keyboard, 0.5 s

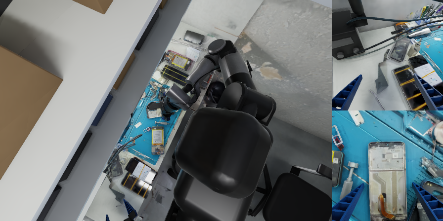R -28 931 156, -34 94 -5, -16 -1 99, 97. L -232 794 -342, -51 59 63, 75 -5 66, 101. Camera 940, 0 99 16, 100 0 0

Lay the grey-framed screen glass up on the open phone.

R> d1 f4 s1 x1
